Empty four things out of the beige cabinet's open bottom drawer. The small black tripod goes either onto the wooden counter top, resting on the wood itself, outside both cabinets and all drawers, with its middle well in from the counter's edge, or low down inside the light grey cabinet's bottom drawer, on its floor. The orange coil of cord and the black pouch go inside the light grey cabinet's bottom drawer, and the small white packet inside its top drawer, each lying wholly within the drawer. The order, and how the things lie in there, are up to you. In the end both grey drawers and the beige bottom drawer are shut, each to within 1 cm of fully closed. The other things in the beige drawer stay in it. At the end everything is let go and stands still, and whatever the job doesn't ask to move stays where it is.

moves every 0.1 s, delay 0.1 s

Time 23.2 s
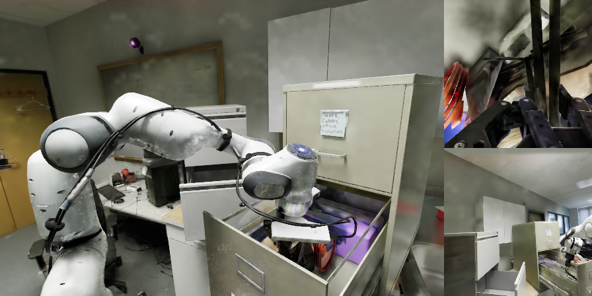C513 R544618397498595531401493513032e432518363

R496482501
R496468501
R497455500
R499441498
R502432495
R503418493
R503409491498502501490
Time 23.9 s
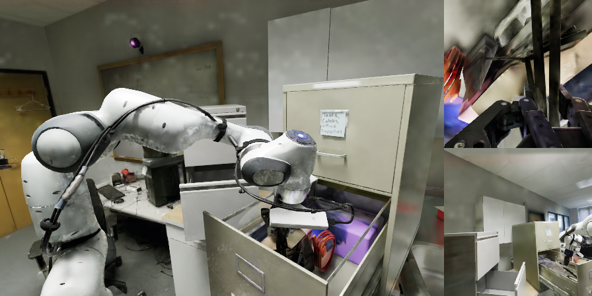C513 R543607399496594534401492511031e429517362

R503400490497503501490
R504396489497503501490
R504395489496503501490
R505395488496503501490
R505400487496503501490
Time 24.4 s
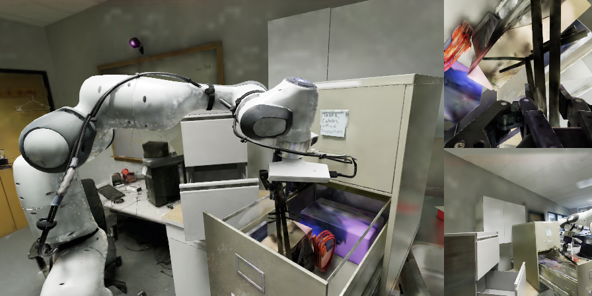C513 R542575400497594535401493510031e426517361

R507405487495503501490
R509422488495503502490
R511437489495503502490
R512459491496504502490
R512475493497504502490
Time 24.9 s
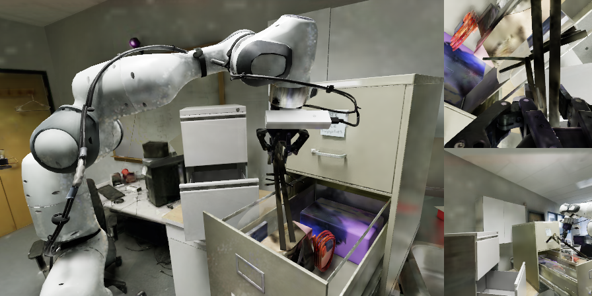C513 R541547399497594534401494510031e430518362

R510484494498504502490
R507487494498503502490
R504487493498503502490
R502486493498503501490
R503485494499503500490
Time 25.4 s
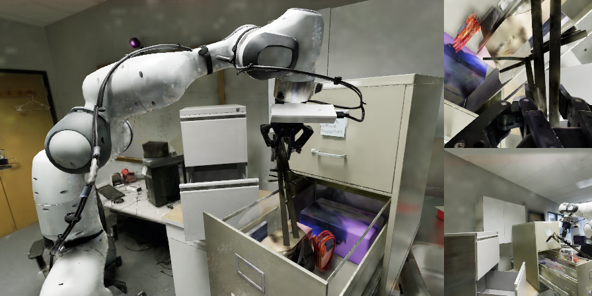C513 R543546398495595532401492511031e435519363

R503484497
R502485500
R501488501
R500492502
R500497501
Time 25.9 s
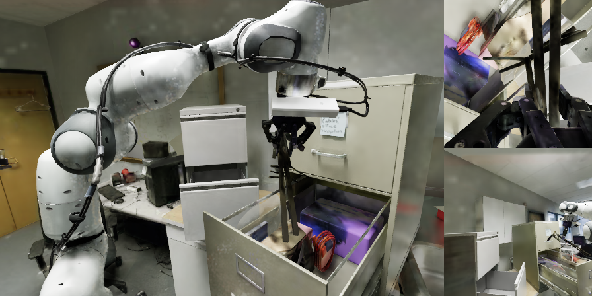C513 R544543397496595532401492513031e437520364

hold
R500502501
R500503500
hold
hold
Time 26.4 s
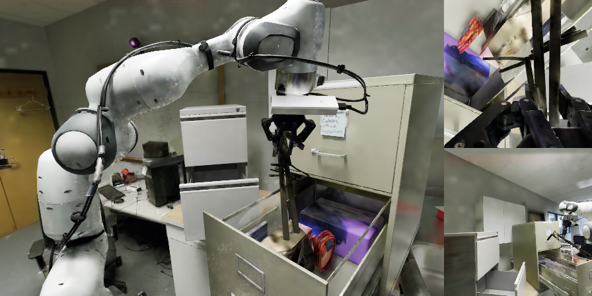C513 R544542397497595531401492513031e437520364

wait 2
R488501512499496503490
R477502525497492506490
R463503545496489510490
R456502560494488512490
R458502571494494512490
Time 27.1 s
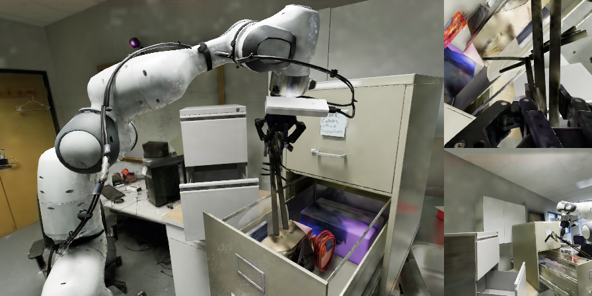C513 R536543405488595530401486506031e437520366

R462502575493500511490
R470504580494511509490
R476504583494519508490
R483505588496527506490
R490505593497533503490
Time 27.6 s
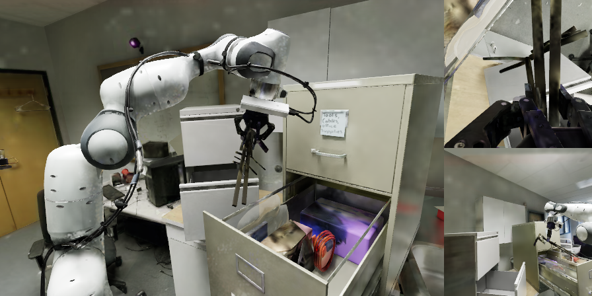C513 R521545435477594524405473514031e438521373

R494506594499534502490
R495508593500533502490
R495511592502531502490
R496514591503529502490
R497518591503529502490
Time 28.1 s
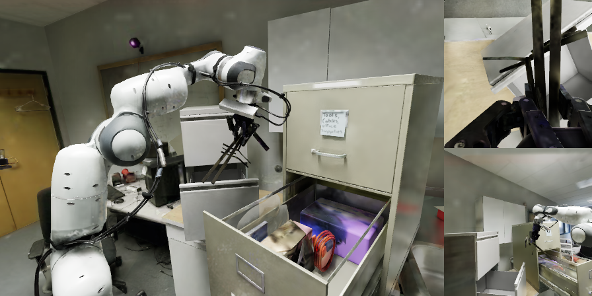C513 R516549474485594532421469553031e439524383

R497522592503529502490
R499529590502532501490
R501535588501534500490
R501542577499533497490
R500546567498531494490
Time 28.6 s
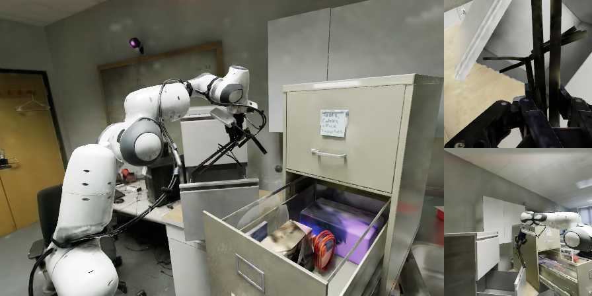C513 R513559504494592538445465576031e439528392

R494553554496525488490
R489559544494521484490
R483560531492513480490
R479558522491507478490
R479552512491501477490
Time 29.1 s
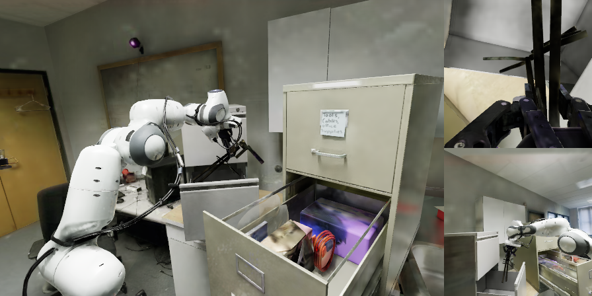C513 R508580526518593531464477590031e435531402

R480547506491498478490
R481544502491495478490
R480542500491493478490
R478543501490490479490
R475544502490488479490
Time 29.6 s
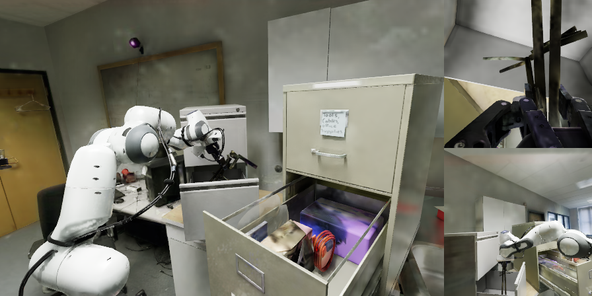C513 R499599531541589521458498591031e427532406

R473546504489485480490
R473547506489483481490
R474545508489481485490
R476542509490480489490
R481534510491480495490
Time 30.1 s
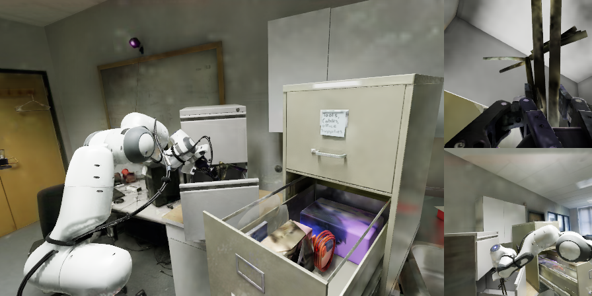C513 R488616534556581518445519582031e422533410

R485528511492479499490
R490520512492479504490
R490517512493479508490
R492514513494480512490
R494512515495481514490
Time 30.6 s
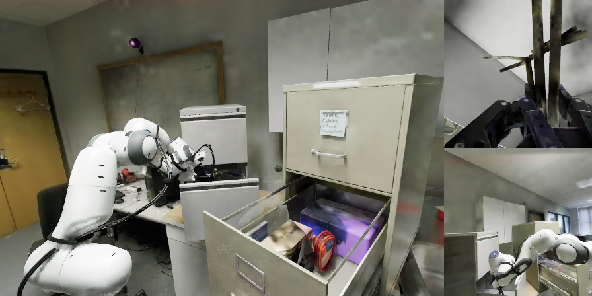C513 R482627537549584522430523567031e423536413

R496510518496482515490
R497510519496482516490
R497511520497483517490
R498512518496484518490
R499516517496485518490
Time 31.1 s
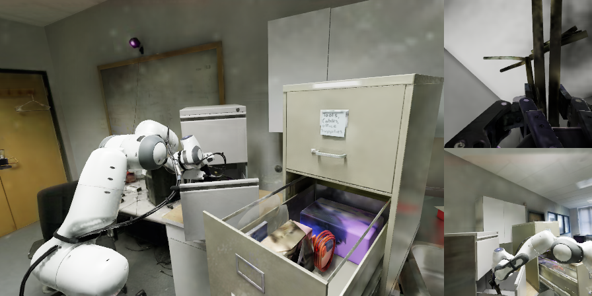C513 R480632541527593525416510553031e431540415

R499520517497486518490
R499525515498488514490
R499529513499491510490
R498528510499493506490
R496525508499494504490
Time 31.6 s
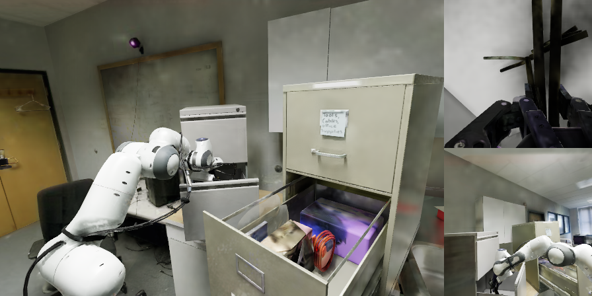C513 R481641545508597524410497544031e439548419

R496521508500495503490
R496519509500496503490
R497517510501496502490
R498516512501497502490
R498515513501497502490
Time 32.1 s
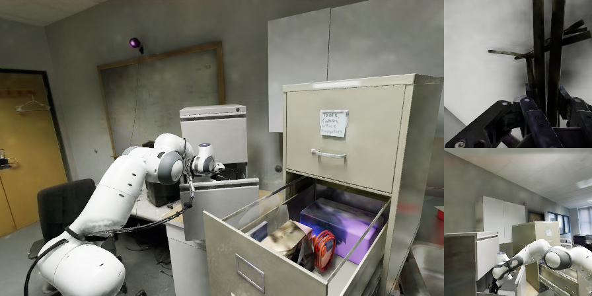C513 R481648546506597522410496543030e440553422

R498515514502497501490
R498513511501497501490
R497513508501497501490
R497513506500497501537
R496513504500497501537
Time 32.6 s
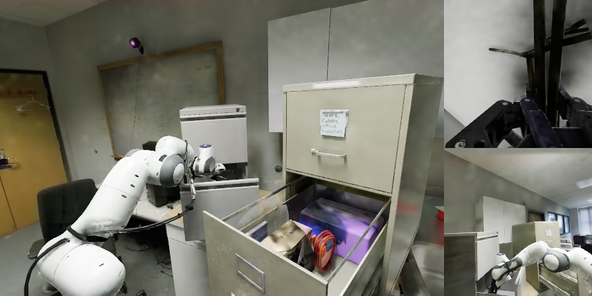C513 R482650549506597524410495543029e441556424

R496513504500497501537
R497510504500497501528
R499504504501497501519
R500500503501497500511
R501497501
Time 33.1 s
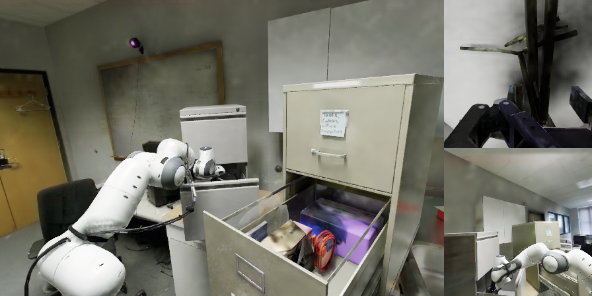C513 R480654550504597523409494541065e442558425

R502497499
R501498498
R501499498
R500500498
hold
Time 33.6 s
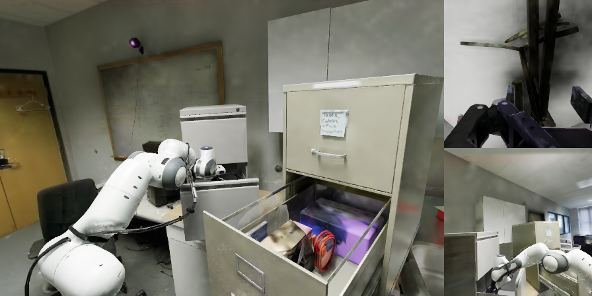C513 R481653550504597524409494540066e442559425

hold
hold
R500500498
R500500498
R500500498
R500500498
R500500498
R499500498
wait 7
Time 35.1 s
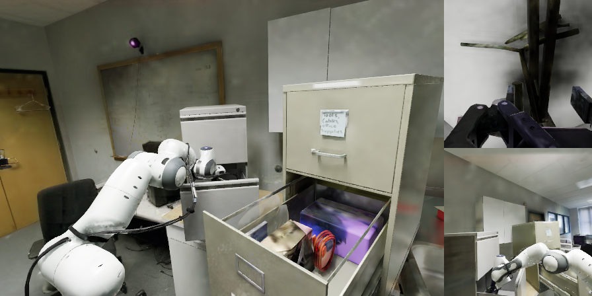C513 R481653550504597524408494540066e442558424

hold
hold
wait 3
R501489500
R501478500
R502463498
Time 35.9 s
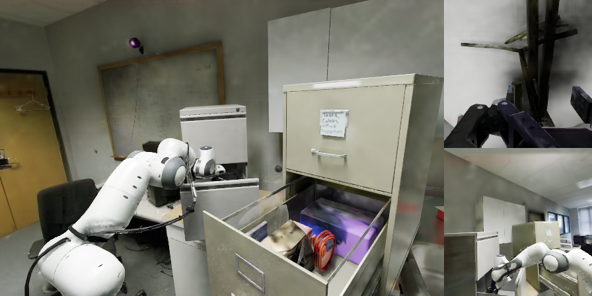C513 R481651550504597524408494540066e442556423

R503452494
R509443482499502500500
R515438473499502499500
R523437459499503499500
R527437448499503498500
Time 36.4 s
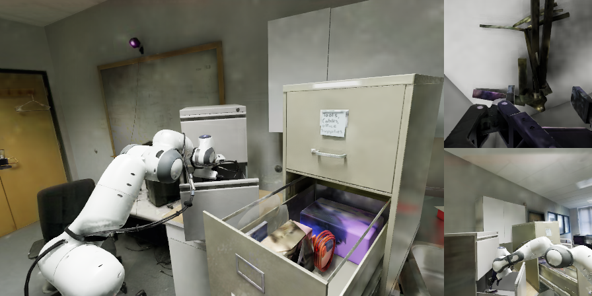C513 R485633548508596527409496541066e440549419

R531439438499503498500
R533441432498503498500
R534444427498503498500
R535446425497503499500
R535451425497502500500
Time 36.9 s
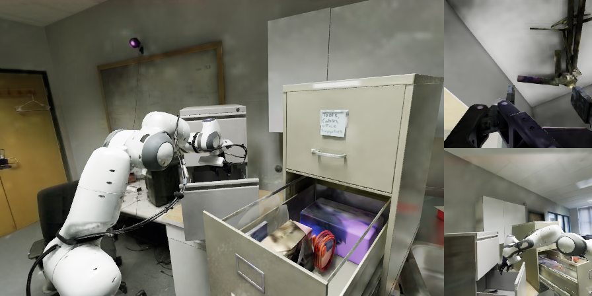C513 R500610529516595527412501548066e438534404

R535454426497502501500
R534459429497502502500
R534464432498503503500
R535467431499503503500
R537469429499504503500
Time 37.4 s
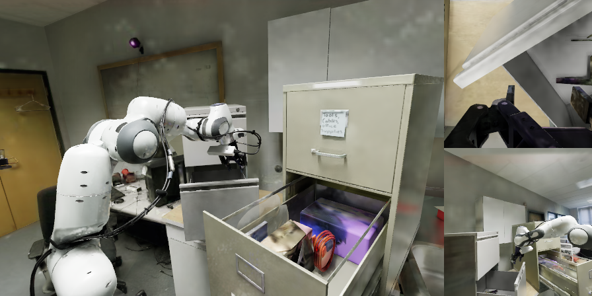C513 R519591500521595522417505555066e434524388

R538472425501505503500
R538474423502505504500
R537479422504506504500
R535482422506506503500
R535486423507506503500
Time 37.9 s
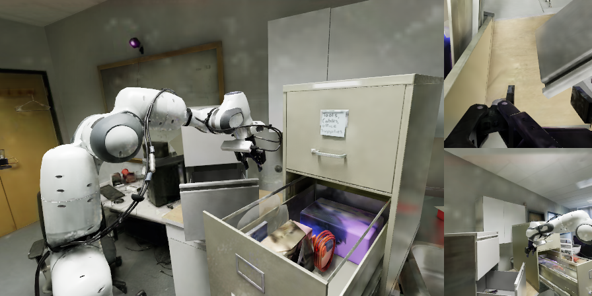C513 R535582473523595521423504564066e431520378

R536489423508506502500
R539494425508506501500
R543498427508506501500
R545504431506505502500
R548509435504503502500
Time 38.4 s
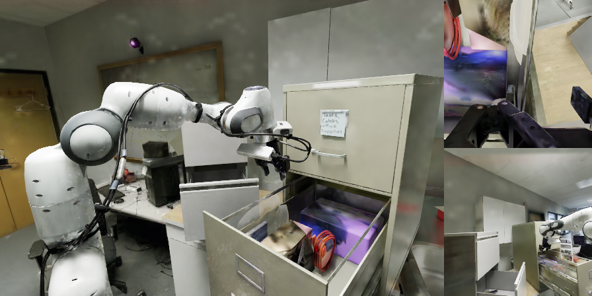C513 R551580441524594524432498574066e429518370

R552516441500501503500
R556523447497499504500
R558531457495498506500
R559536466493496507500
R553540479493495507500
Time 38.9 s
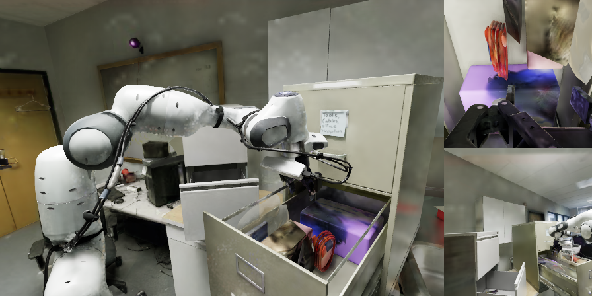C513 R569589412521596519437499578066e438521369

R548541488494495506500
R537537498496495505500
R529532503497495503500
R520518506499495502500
R515507507500496501500
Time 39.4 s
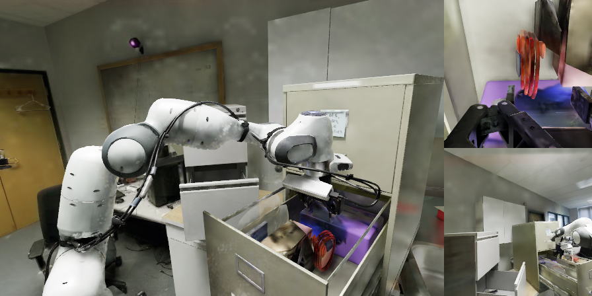C513 R579604408516598513437500577066e450527373

R513499506500496500500
R511496506501496500500
R511496505501496500500
R510498505501496501500
R509499505501497501500
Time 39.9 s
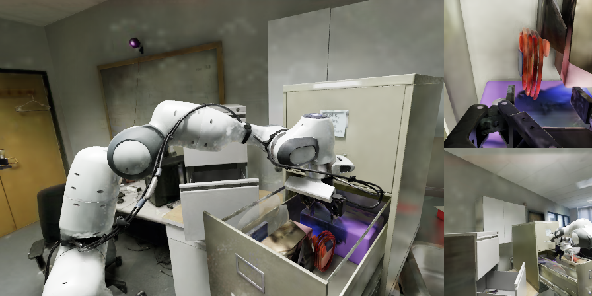C513 R580604408516598513436501577066e452528374

R507498505
R506497504
R503496502
R500496501
R499497500
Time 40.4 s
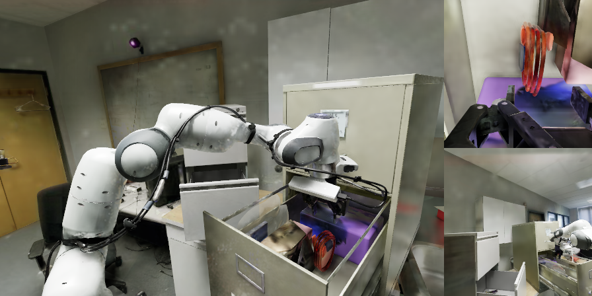C513 R582604409515598514434499575066e455530375

R498499499
R498500499
R498501499
R497501500
R497501500
R497501500
R497501500
R497501500
R498500500
R498499500
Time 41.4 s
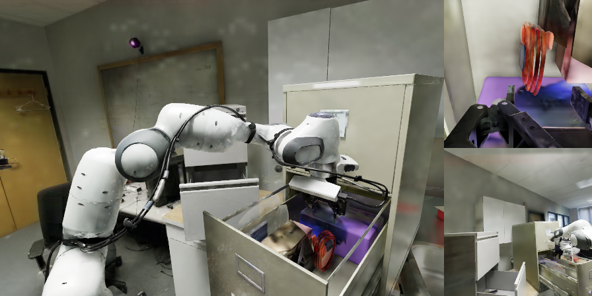C513 R582604409515598514434499575066e455530375

R498499500
R498499500
R500510502
R503521503500499499500
R506535506
R510545509500497499500
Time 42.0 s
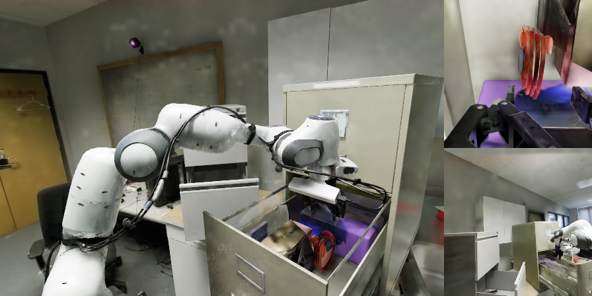C513 R581606409514598514434499575066e455530375

R511546510500497499500
R513542510
R513535509
R513529508
R511518507500499498460
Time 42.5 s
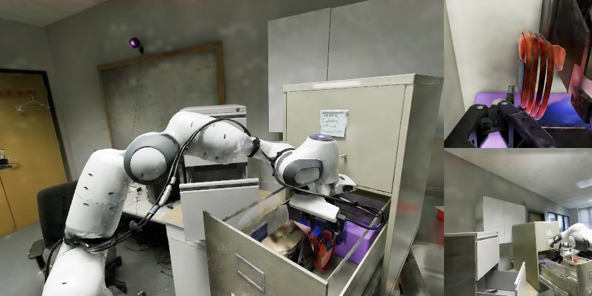C513 R582622411513598514433498574066e458533377

R510511506500499498460
R509505505500499498460
R509503505501499498460
R509503505501499498460
R508503504501499498465
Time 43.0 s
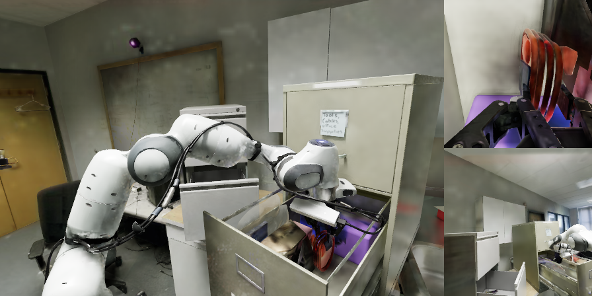C513 R583623411513598514433499574031e459534377

R507503504500499498474
R506503504500499499476
R505504504500500499476
R504504503500500500476
R504504502
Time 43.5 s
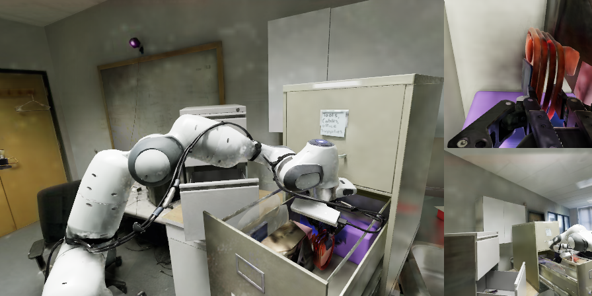C513 R584623412515598514432500574024e460534377

R503504501
R502504501
R501504501
R501492497
R501480494
R501466490
R500451486
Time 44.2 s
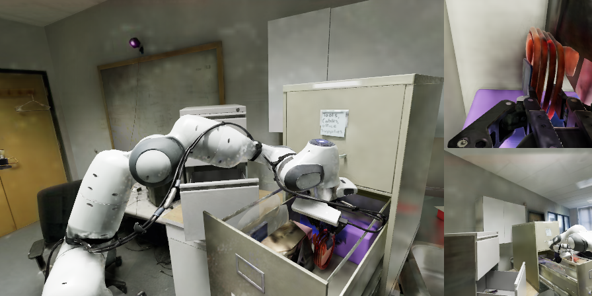C513 R585623412515598514432500574024e460534377

R496435482
R491423479
R483411475
R475403472
R473412471
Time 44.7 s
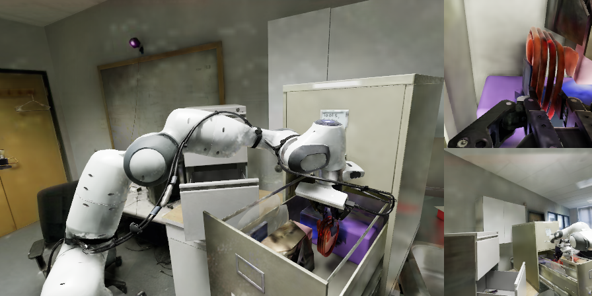C513 R586605409515598516432498574024e458533375

R474425472
R479450477
R485470481497500500490
R488483484496500501490
R490488485496500501490
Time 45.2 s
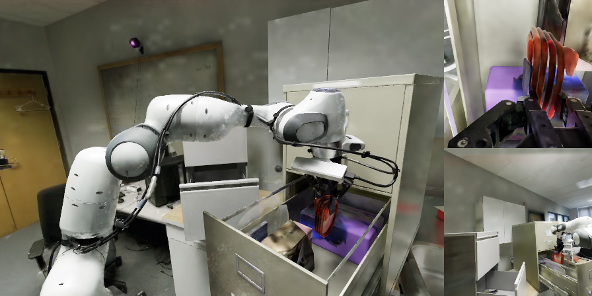C513 R581587405515597517432498573024e453528372

R490488485496501501490
R491487485496501500490
R491487488
R492487492
R493491497
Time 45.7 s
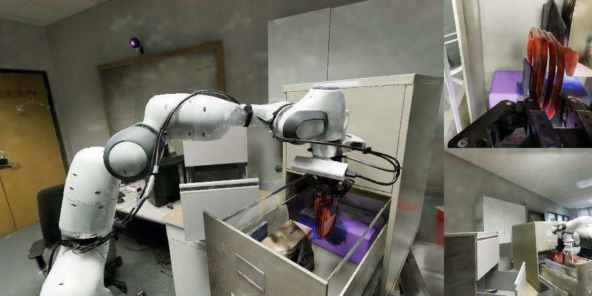C513 R580585401515598514432500573024e452528371

R495496500
R498502502
R499505502
R500505502
R501503501
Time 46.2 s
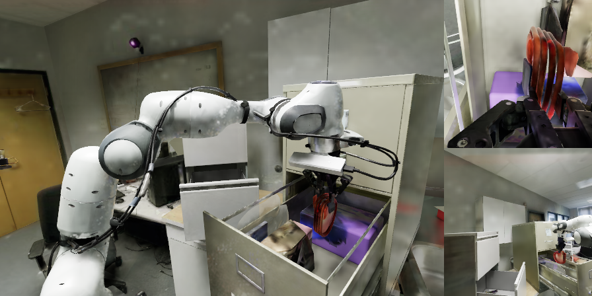C513 R578583401515598514432500573024e451527371

R502501500
R503500500
R503499500
R503499500
R502499501
